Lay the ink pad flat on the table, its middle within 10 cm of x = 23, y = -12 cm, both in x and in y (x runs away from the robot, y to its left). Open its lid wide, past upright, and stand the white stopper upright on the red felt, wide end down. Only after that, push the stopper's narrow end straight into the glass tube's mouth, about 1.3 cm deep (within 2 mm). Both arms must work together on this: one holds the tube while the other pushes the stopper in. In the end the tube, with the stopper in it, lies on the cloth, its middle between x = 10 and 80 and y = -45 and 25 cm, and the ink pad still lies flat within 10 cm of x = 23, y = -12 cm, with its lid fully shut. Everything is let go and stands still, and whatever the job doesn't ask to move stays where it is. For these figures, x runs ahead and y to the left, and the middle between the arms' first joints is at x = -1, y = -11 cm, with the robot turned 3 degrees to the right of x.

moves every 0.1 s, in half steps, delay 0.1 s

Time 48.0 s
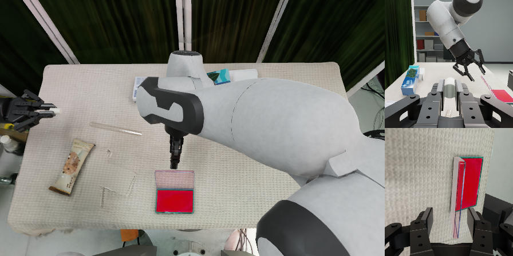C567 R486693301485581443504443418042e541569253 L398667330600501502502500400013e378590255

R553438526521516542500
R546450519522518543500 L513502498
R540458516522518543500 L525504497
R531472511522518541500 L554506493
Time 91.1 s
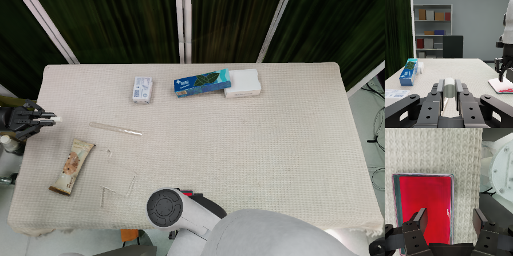C567 R487711261502600501498501400055e538556226 L394677327600500502502500400013e376596258

R483524500
R484520502
R483518503
R483518503
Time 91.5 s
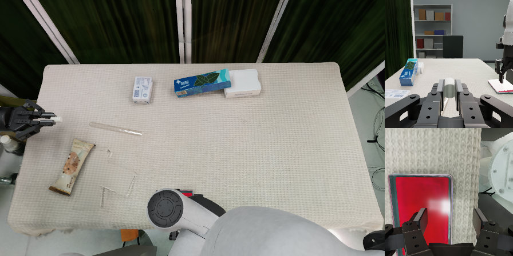C567 R487712261501600501498501400055e537557227 L394677327600500502502500400013e376596258

R483518503
R484518502
R486514503
R489510503
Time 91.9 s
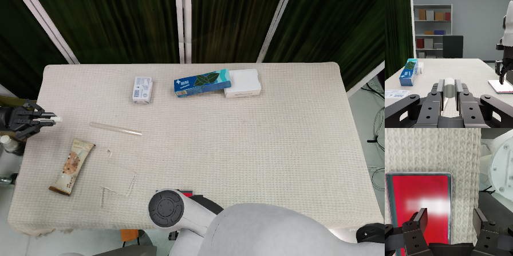C567 R486714261500600500497500400055e536557229 L394677327600500502502500400013e376596258

R492504503
R494502500
hold
hold
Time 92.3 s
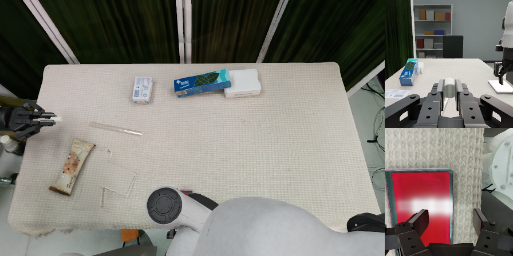C567 R485715261500600500497500400055e535558231 L394677327600500502502500400013e376596258

hold
R500488500
R500478500
R490462516
R482448533
R474444559
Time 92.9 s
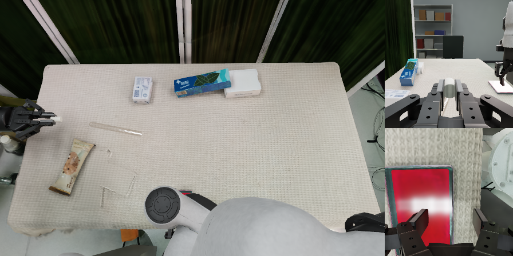C567 R483714262499600499496499400055e535558231 L394677327600500502502500400013e376596258

R471444577
R472450578
R469460578
R465470577
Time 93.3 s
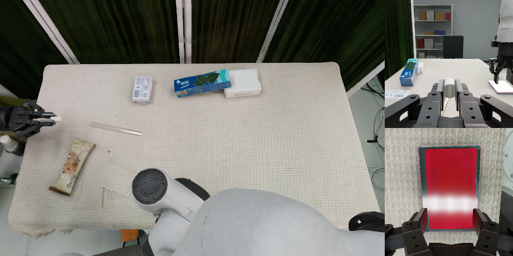C567 R476707273499600501496501400055e536559231 L394677327600500502502500400013e376596258

R459480580
R473490560496496499500
R472494564496494499500
R468494569497494497500
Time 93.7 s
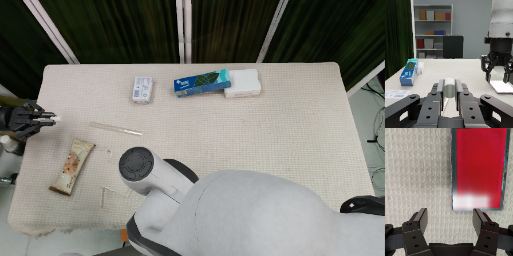C567 R471705282499600501495501400055e535560235 L394676327600500502502500400013e376596258

R462488580497494497500
R472488564497494497500
R469486567499494499500
R465484572499494499500
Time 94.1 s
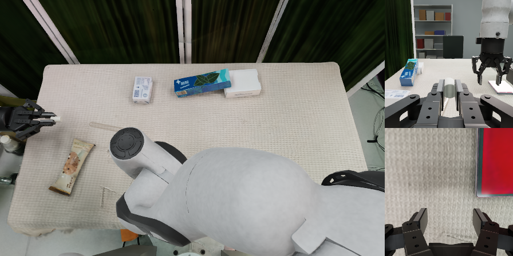C567 R465705292499600500495500400055e533564241 L394676327600500502502500400013e376596258

R458482579500494497500
R467482563500492497500
R463484564499494499500
R460484567497494497500
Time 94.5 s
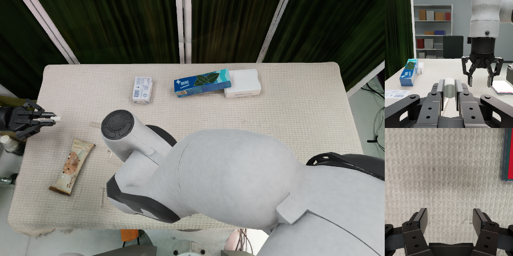C567 R460705301499600501494501400055e530568246 L394676327600500502502500400013e376596258

R455482579
R465480563
R460484567499498499500
R458488570499502499500
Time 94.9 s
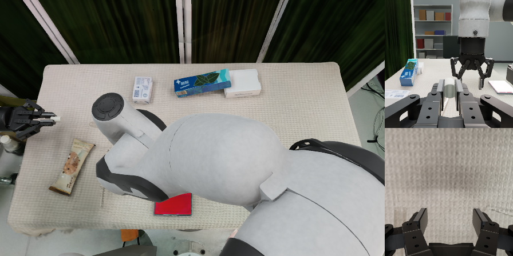C567 R454704312499600500493500400055e527573252 L394676327600500502502500400013e376596258

R455488576499506499500
R462486563
R462486557500508500492
R464486549500508500492
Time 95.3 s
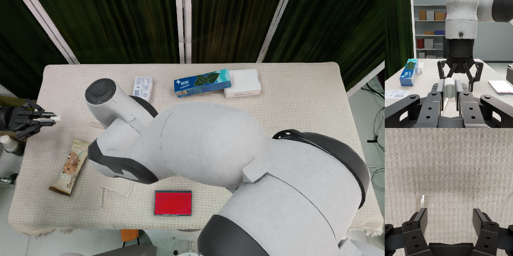C567 R449706320500600500491500400055e524579256 L394676327600500502502500400013e376596258

R467482543499510499492
R470480537499510499500
R474476533499508499500
R478476526500506500500
